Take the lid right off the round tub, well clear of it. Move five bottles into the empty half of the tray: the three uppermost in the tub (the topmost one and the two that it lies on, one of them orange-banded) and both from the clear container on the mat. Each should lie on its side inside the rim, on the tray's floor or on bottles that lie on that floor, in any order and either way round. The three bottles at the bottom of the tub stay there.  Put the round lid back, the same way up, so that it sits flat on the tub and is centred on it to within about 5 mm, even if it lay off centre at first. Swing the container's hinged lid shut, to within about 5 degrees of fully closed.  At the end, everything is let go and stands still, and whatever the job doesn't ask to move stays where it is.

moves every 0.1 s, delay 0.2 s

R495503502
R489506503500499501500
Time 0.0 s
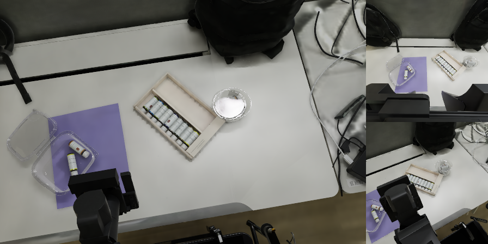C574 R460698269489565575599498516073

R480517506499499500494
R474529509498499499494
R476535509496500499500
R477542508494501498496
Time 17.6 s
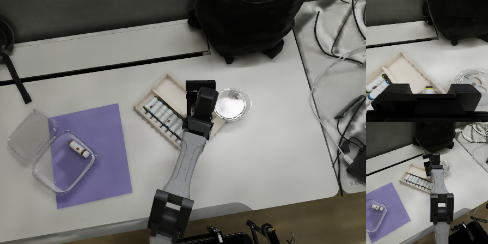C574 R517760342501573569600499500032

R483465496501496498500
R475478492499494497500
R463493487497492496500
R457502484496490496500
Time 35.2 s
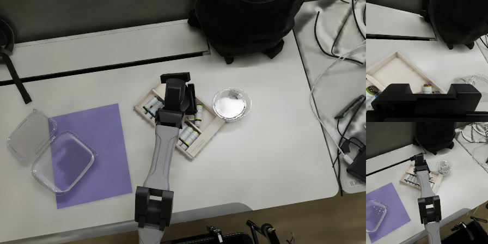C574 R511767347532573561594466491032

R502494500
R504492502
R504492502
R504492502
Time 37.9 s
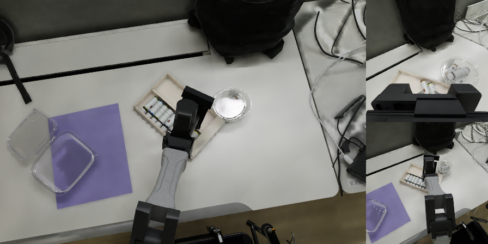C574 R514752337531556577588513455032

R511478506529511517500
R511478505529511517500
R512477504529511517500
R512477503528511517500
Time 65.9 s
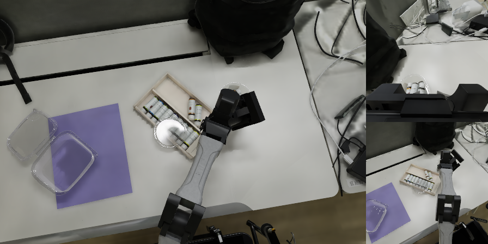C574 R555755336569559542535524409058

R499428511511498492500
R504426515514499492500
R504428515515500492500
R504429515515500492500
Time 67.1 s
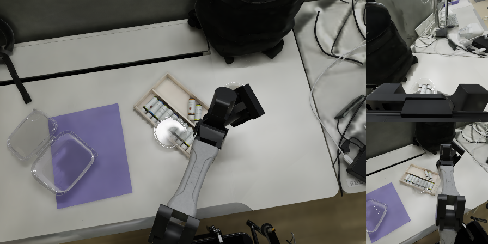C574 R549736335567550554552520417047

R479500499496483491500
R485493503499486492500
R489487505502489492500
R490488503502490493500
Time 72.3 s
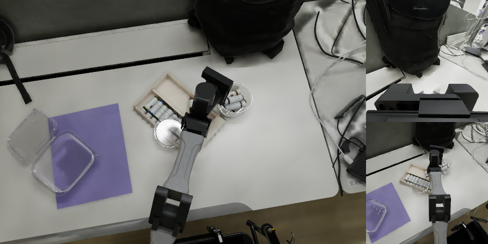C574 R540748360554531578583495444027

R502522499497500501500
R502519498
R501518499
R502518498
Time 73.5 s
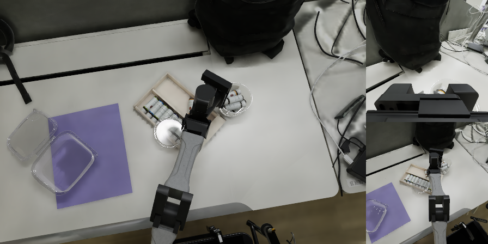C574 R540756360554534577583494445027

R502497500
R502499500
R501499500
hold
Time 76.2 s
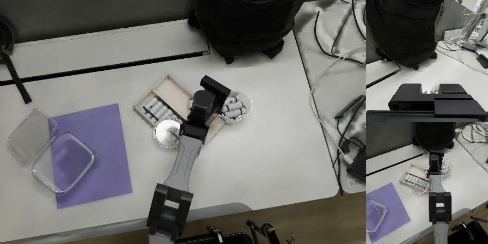C574 R540755353558534574580492441008

R497500493498504502493
R497499493497504501493
R497500494497503501493
R497500496498502501493
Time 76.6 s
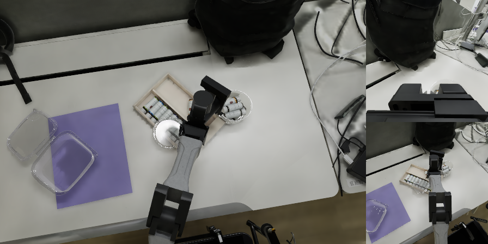C574 R540755352560534573579493439008

R497500498
R498500499
hold
hold
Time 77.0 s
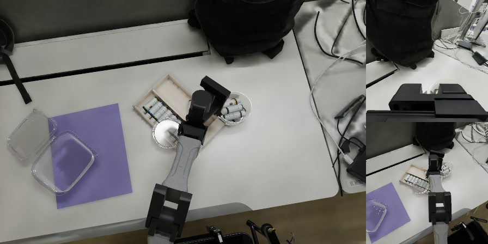C574 R540755351561536571577492437008

hold
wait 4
R499500501500499500520
R499500501500499500520
R499499501500499500519
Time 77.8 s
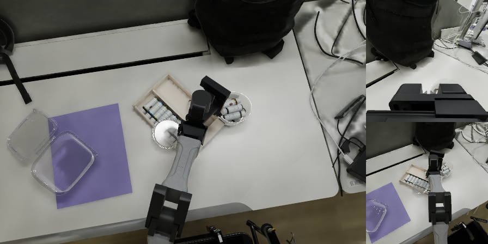C574 R540755351561536570577492437008

R500495503
R502493504503500499500
R502493504503500499500
R502494504503499499500
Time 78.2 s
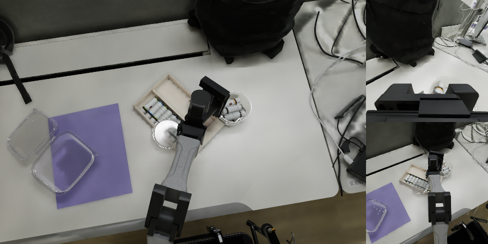C574 R539757350561539569577491437027

R502494504503499499500
R502491503
R502490502
R500484498
R498477494501501500500
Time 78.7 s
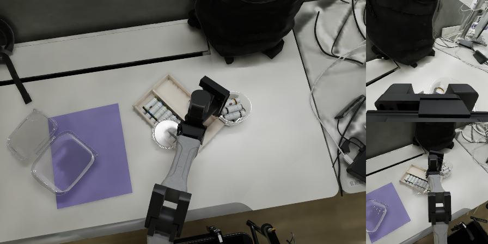C574 R539756351560538570578492438027

R495472486500502503500
R494469481499504506500
R494477472497507511500
R496487465495510515500
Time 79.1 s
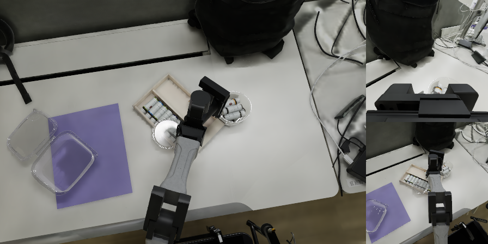C574 R537750348560539570578493437027

R496502459492511518507
R497512459490511519507
R499517461489510517505
R502517470491508513500
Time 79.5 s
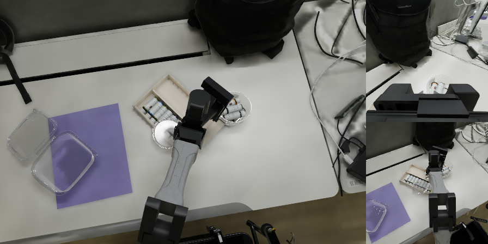C574 R534743340559548565573503432034

R502515472492507511500
R501511476493506510500
R500507477494505509500
R501503480495504508500
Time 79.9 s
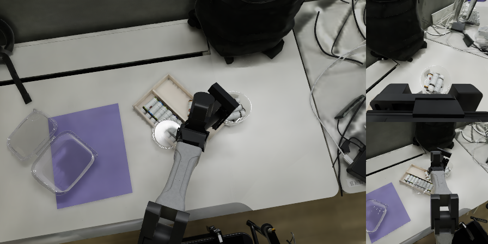C574 R534746333557558558568506427034

R502501481496504507500
R502501484497504506500
R502503484496504506500
R502504484496504506500
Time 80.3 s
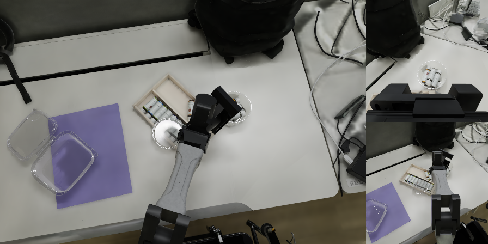C574 R533746330555563555566508425034

R502504484496503505500
R503502487497503504500
R504500490498502503500
R504499492498502502500
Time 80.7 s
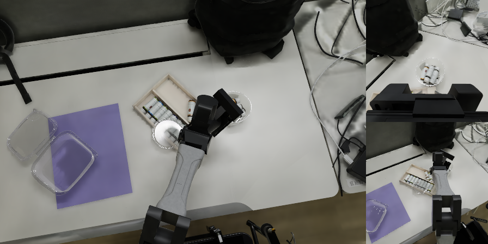C574 R533747328554566552564509424034

R504499493
R504499493
R504498495
R503497497
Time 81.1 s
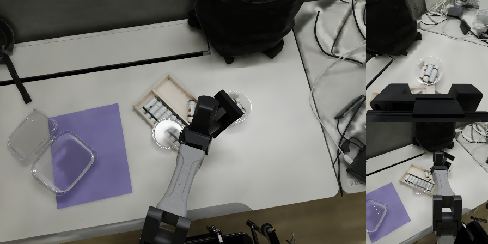C574 R533748326553568551563509423034

R502497499
R500498501
R500499501
R500500501
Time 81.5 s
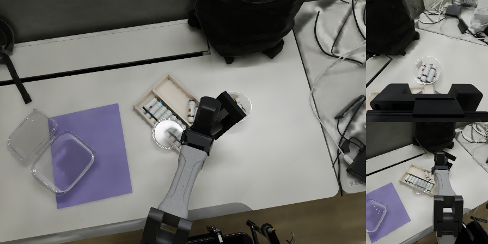C574 R534747325553568550562509422034

hold
R502499505500499499500
R505499508500498499500
R511498516500496498505
R516501521500495498505
R519513520497494498506
R517528514493494500500
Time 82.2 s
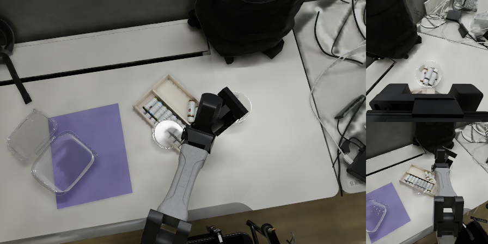C574 R536738331554563555564512424038

R512538507490494501500
R508540504489495501500
R504537502490495501500
R503532502491496501500
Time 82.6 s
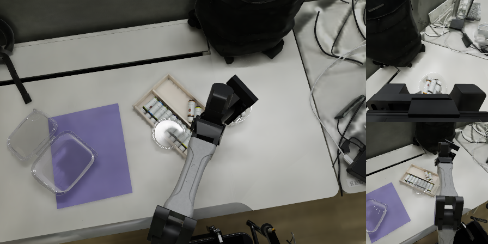C574 R542737337553562558567512426039

R503534501492496501500
R504537501492497501500
R504547499492498501500
R504555498492498502500
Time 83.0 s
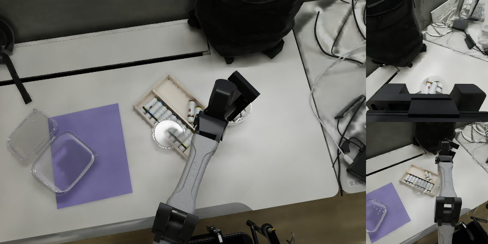C574 R543737340552562559569511428039

R503560496491499502500
R503559498492499502500
R503554499493499501500
R503546500495499500500
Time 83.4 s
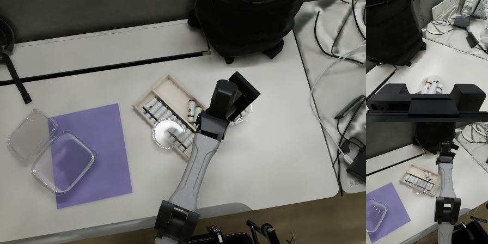C574 R544744340551564557569509428039

R502536500496499500500
R503532501
R503532500
R503535501
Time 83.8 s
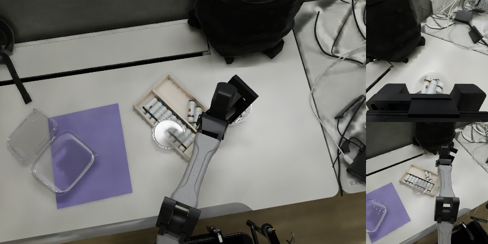C574 R544749340550566556569508428039

R503537501497499500500
R503539500497499500500
R503538499497499500500
R503537499497499500500
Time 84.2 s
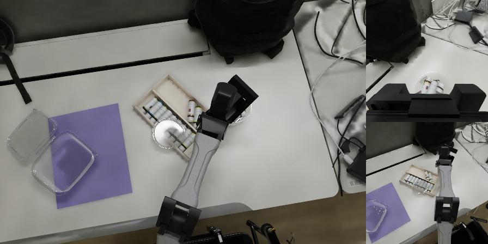C574 R544751340550565556569508428039

R502532499496499500500
R503526500
R503526500
R501529497496499500500
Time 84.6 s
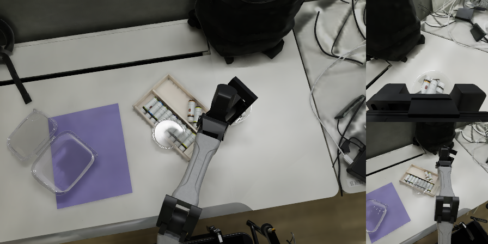C574 R545753341551565557569509428039

R501529497496499500500
R501530497496499500500
R501529497496499501500
R500526496496500501500
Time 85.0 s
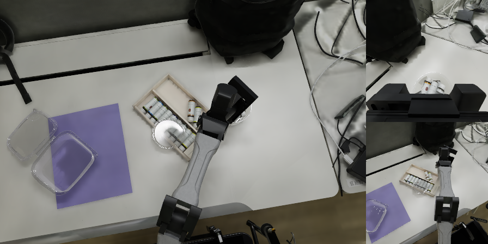C574 R545753341551564557570508429039

R500517496497500501500
R499505497
R498506497
R498505497
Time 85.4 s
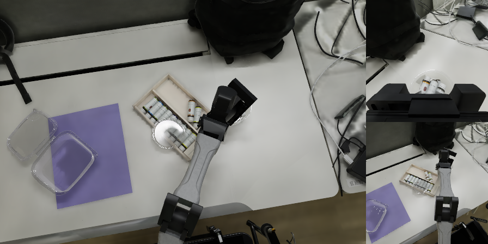C574 R546758341550566556570507429039

R498505497
R498505497
R498504497
R498504497
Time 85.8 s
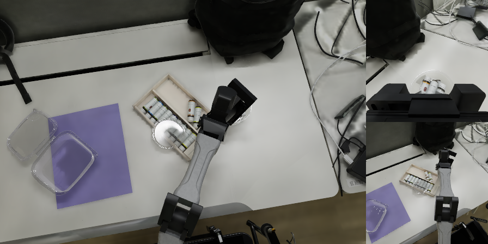C574 R546759341550565556570507429039

R498504497
R498504497
R498504497
R498504497498500501495
R499504497498500501495
R498504497498500501490
R499503498499500500490
R498503498499500500495
R498502500500499500490
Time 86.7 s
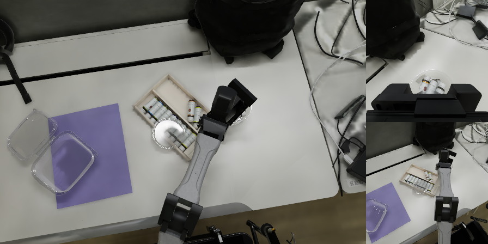C574 R546759340551567555569506428023

R497502500500499501495
R497501499500499501495
R496501498500499501490
R496501498500499501495
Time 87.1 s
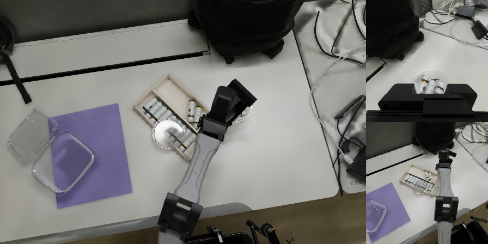C574 R546759340551566555569506428022

R497501497499499501495
R497501497499500501495
R497501497499500501505
R497501497
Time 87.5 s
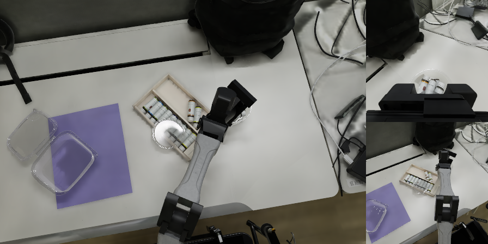C574 R546759340551565556569506428022

R497501497
R497501497
R497501497
R498501496
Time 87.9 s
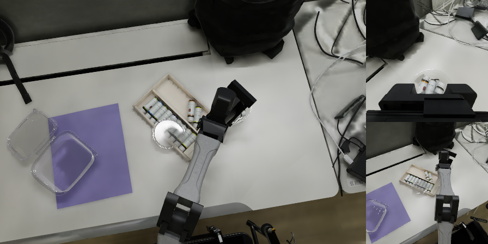C574 R546759340551565556569506428022

R498502496
R498501497
R498501497
R498501497
R498501497
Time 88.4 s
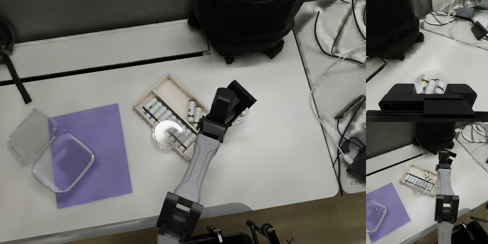C574 R546759340552565556569507428022

R498501497
R499501497
R499501497
R499500498
R498500498
R499500498
R499500498
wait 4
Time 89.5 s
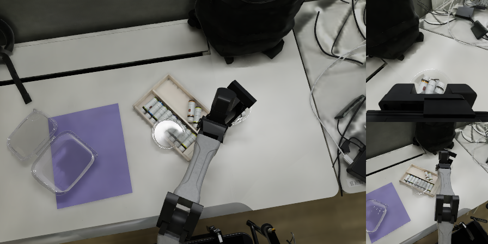C574 R546759339551566555569506428022

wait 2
R500498501
R500496503501499499500
R502490505503499499500
R504485509506500497500
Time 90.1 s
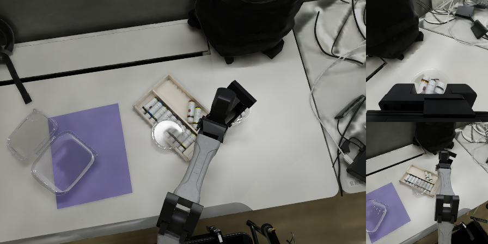C574 R545759339551567554569506428022

R504477511507500497500
R504469513509499496500
R506465513509499496500
R506462514510499495500
R506462515510499495500
R506462515510499495500
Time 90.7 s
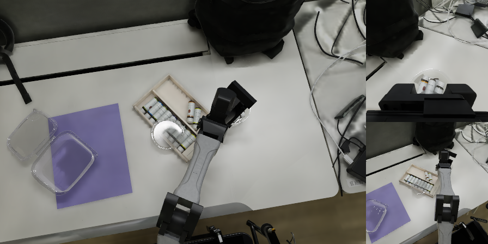C574 R545759338550568554569506428022

R507462515511500495500
R507462516511500495500
R507462516511500495500
R507462516511500495500
R507463516511500495500
R507464516511500495500
R508466516511500494500
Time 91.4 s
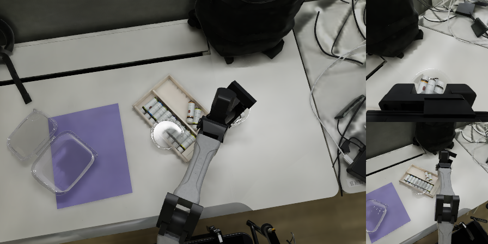C574 R544759338549568554569506428021

R508469517511500494500
R508476515510500495500
R508486513508500496500
R506494509505500497500
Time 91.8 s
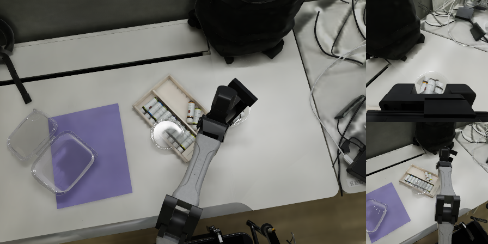C574 R545752340550565557570509429021

R503499506503500498500
R502501504
R501503502
R501505500
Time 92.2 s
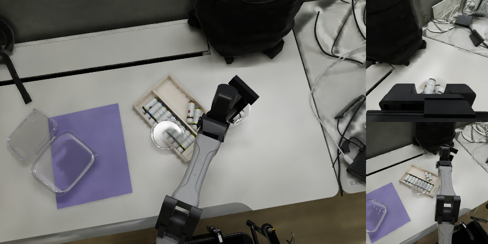C574 R546749342552560561570510430021

R501505500
R501505500
R501505500
R501505500
R501505500
R500504500
R500504500
R501500500
R501496500501500500500
R499485502502500499500
R498474502504499498500
R491461504504495497500
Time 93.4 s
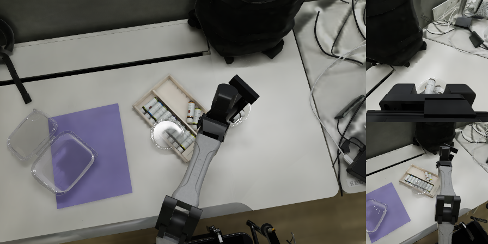C574 R546749342552560561570510430021

R485448505505490495500
R474441507505484494500
R464438509505478493500
R457448512505474493500
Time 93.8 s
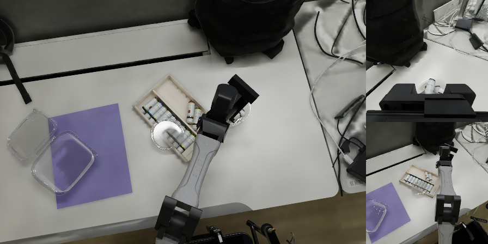C574 R545745342551559563573508433021

R453462512504471493500
R452481510502470493500
R453494507501470493500
R454497506500470493500
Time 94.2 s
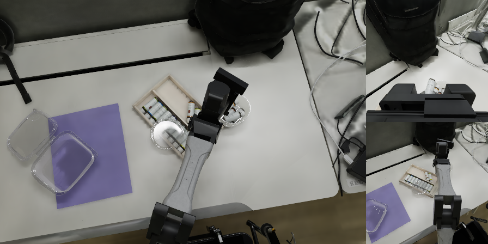C574 R534735345538553576588505452021

R455494507501470492500
R455487508503470492500
R454484509505470492500
R454490508505470492500
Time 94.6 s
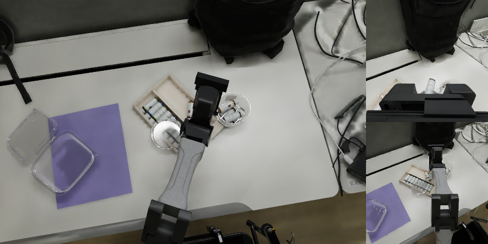C574 R522743346520555581597498477021

R455497508505470492500
R465495505504477494500
R469504504503480496500
R472514503502481496500
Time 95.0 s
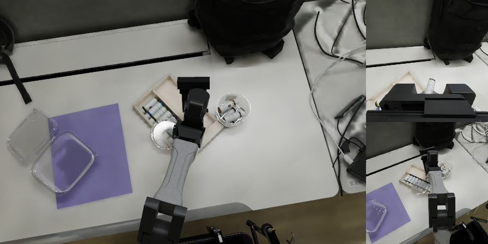C574 R511747348503553585600492502021

R474523501501483497500
R476535498499485498500
R477543495498488499500
R480545493496490500500
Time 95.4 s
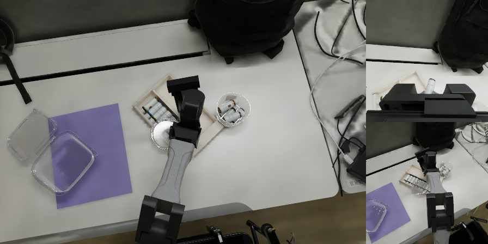C574 R506747350494548587598486515021

R483536493496492501500
R487527495498494501500
R490520496499495501500
R490518497499496501500
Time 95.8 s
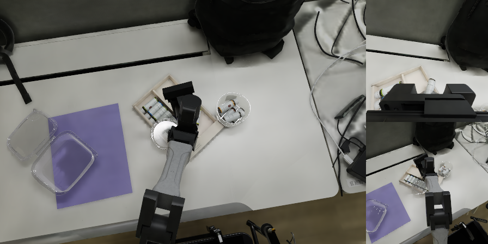C574 R503758349489551586597486521021

R490520496498496502500
R490520494497496502500
R490522493496496502500
R490522493496496502500
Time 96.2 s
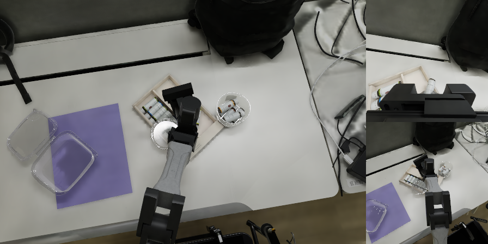C574 R503759350489548587596484521021

R490523493497497502500
R490522493496497502500
R490522492496497502500
R490521492495497503500
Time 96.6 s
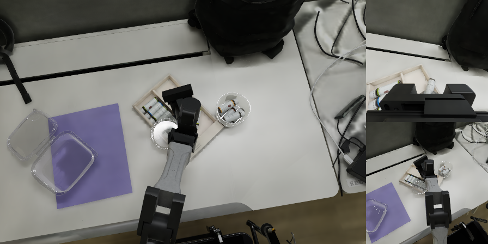C574 R503761350489548587596483521021

R490520492495497503500
R490520491495497503514
R490520491495497503512
R490520491494497503509
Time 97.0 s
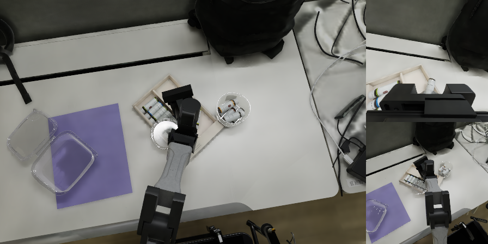C574 R503761350489547588596483521023

R491519491494497503500
R493515492495498502500
R496511493496499501500
R500508494496500501500
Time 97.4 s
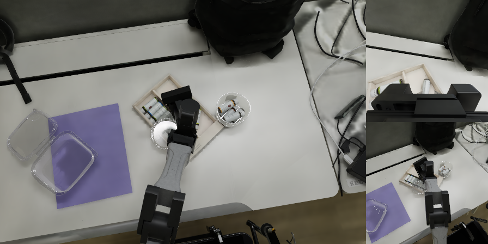C574 R501764349486548587596485524032

R502507495497501500500
R503505496497501500500
R503504497
R503503498
